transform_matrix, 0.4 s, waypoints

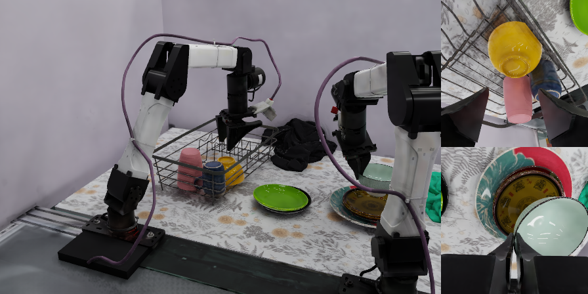R 313 -200 125, 41 -7 -91, 32 -92 22, 4. L 352 170 139, 1 -5 -100, -76 -65 2, 72. Camera -684 -224 579, 86 35 -38, 37 -93 0
right matrix: 0.851 0.324 0.412 0.313 0.386 -0.919 -0.075 -0.200 0.355 0.223 -0.908 0.125; gripper: 0.004
left matrix: 0.648 -0.762 0.013 0.352 -0.761 -0.648 -0.046 0.170 0.044 0.020 -0.999 0.139; gripper: 0.072

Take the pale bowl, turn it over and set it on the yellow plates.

right matrix: 0.854 0.319 0.411 0.313 0.380 -0.922 -0.072 -0.199 0.356 0.218 -0.909 0.106; gripper: 0.000
left matrix: 0.647 -0.762 0.020 0.349 -0.761 -0.648 -0.037 0.171 0.041 0.009 -0.999 0.114
